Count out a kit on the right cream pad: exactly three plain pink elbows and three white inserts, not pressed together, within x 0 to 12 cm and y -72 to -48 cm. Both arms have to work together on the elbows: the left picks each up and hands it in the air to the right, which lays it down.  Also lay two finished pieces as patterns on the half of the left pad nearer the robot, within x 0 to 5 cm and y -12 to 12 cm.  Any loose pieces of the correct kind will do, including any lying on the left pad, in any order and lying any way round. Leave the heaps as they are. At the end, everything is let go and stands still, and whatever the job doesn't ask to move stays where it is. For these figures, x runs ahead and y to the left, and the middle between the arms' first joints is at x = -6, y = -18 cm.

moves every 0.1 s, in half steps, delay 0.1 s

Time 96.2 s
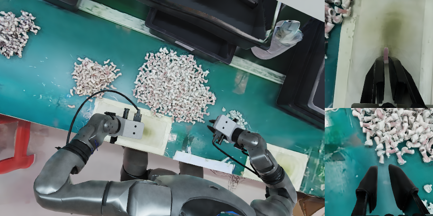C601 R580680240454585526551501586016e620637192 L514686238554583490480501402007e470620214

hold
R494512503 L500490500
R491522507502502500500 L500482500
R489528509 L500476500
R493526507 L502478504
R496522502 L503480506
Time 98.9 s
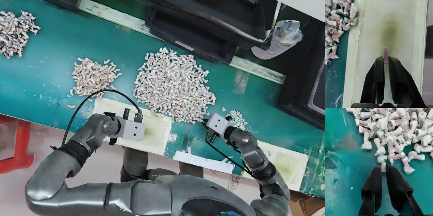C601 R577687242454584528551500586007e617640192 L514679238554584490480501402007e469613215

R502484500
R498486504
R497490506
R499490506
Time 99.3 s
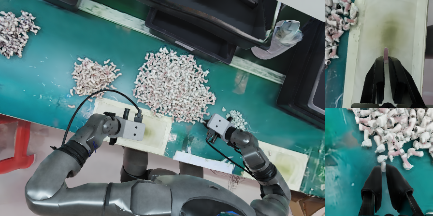C601 R578687241456585527552499586007e618640192 L514679238554584490480501402007e469613215

R497490506
R499492506
R498496504
hold
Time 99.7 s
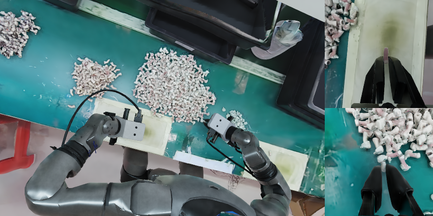C601 R578686242455585528551499586007e618639192 L514679238554584490480501402007e469613215

hold
hold
R497484494500498500500 L495490507498492498500
R495468489498494502500 L490482513498486496500
R487462475498480504500 L487474524499482494500
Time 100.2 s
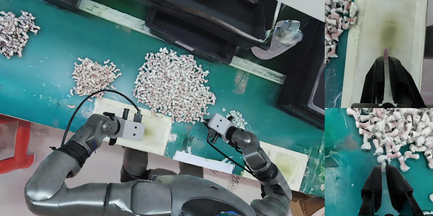C601 R578684242455585528551499586007e618639193 L513679238554584490482499402007e469613214

R480464466499466506500 L492470531503482492500
R473472457499458508500 L490468531505480491500
R466476452499454508500 L490468531503480492500
R462482448499454508500 L495476525505488493500
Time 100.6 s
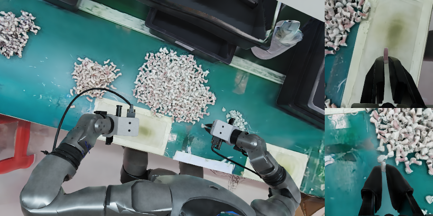C601 R575678237448583519534500594007e621634192 L510675241557582495494499400007e468609213

R460484450499454508500 L500486518505494495500
R454488451499454506500 L503494508
R452492453500454504500 L502496504
R442496457500452504500 L502496502
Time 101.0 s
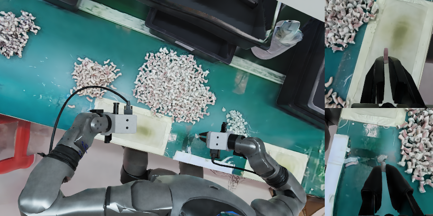C601 R568675229441581504508501600007e622632194 L509673243558581499498500400007e468609212

R437500459500452504500 L502496502
R427504464500454502500
R424508467500456498500
R449510476500472496500
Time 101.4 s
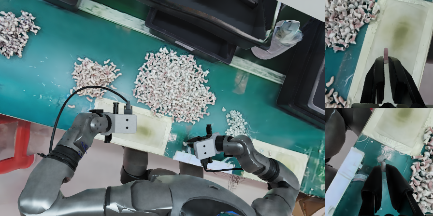C601 R556673224439579489479498598007e619635202 L509672243558581500498501400007e468609211

R454516487499474492500
R445516496499474492500
R438512501501472494500
R448526506499476490500
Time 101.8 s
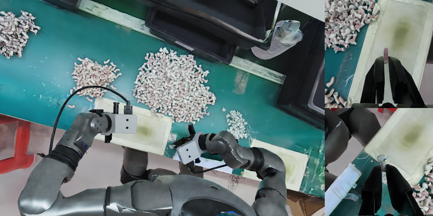C601 R545673223443580479461496592007e610639213 L510672243559581500498501400007e468609211

R453532514501478490500
R452530518501480490500
R467526514501486492500
R479528511501490494500
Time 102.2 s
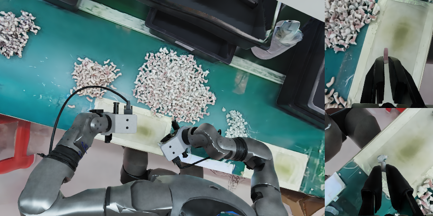C601 R536677225450582473450498586007e600639221 L510672243559581500498501400007e468609211

R487528506502490496500
R489528505502492496500
R491524505502492496500
R493518505502494498500
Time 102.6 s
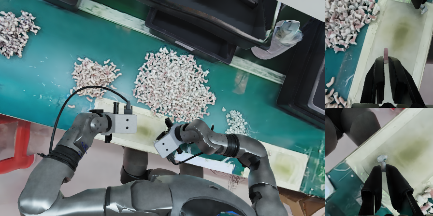C601 R534682226454583470445500584007e596640222 L510672243559581500498501400007e468609211

R494516503
R494514501
R494514501
R496514498
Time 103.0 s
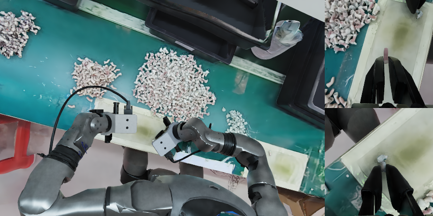C601 R533684226455584469444500583007e595640222 L510672243559581500498501400007e468609211

R496514498
R496508498
R496504498
R496502497
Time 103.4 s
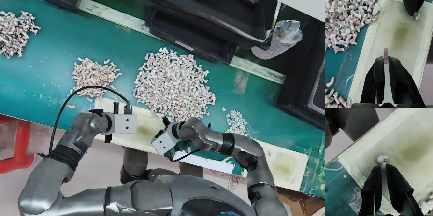C601 R533686227455584469444500583007e595640222 L510672243559581500498501400007e468609211

R496502497
R496502497
hold
hold
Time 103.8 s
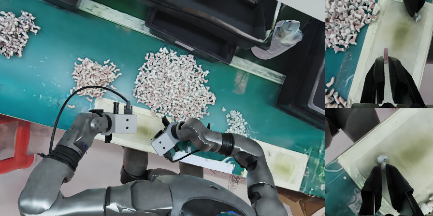C601 R533686226455584469443500582007e594640222 L510672243559581500498501400007e468609211

hold
hold
R500500500500500498509
R500500500500500498509
R500500500500500500506
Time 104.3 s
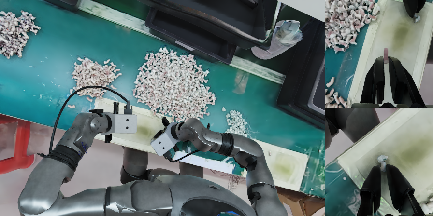C601 R533686226455584469444500583012e594641222 L510672243559581500498501400007e468609211

hold
hold
hold
R502482500500502500500 L510500497491498495500
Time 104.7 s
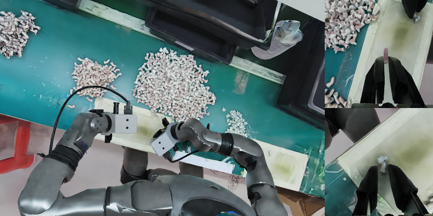C601 R533686226455584469444500583015e594640222 L510672243559581500498501400007e468609212

R506464499498506500500 L519500494483494490500
R518456496495520505500 L527504489474492487500
R527458491491532509500 L524506485470490487500
R540472483489540511500 L524506483469492490500
